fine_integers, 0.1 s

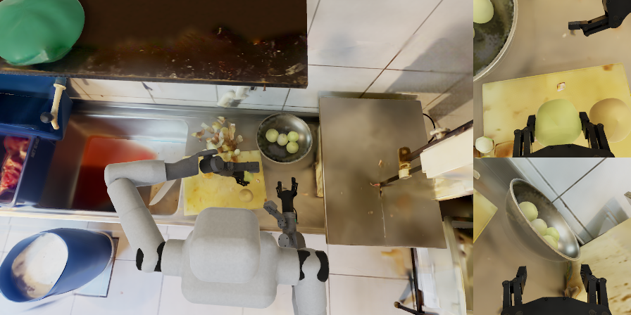R 321 -221 369, 100 3 -9, 9 -64 77, 71. L 344 -46 355, 7 -56 -83, -100 -8 -3, 60. Camera 44 -17 1550, 30 2 -95, 6 -100 0
32091,-22127,36885,17820,8705,16530,7148,34364,-4622,35533,19701,-18289,6353,5998

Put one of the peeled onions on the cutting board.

32202,-22131,37106,17776,8620,16438,7239,34249,-4182,33118,19632,-18379,6331,1904
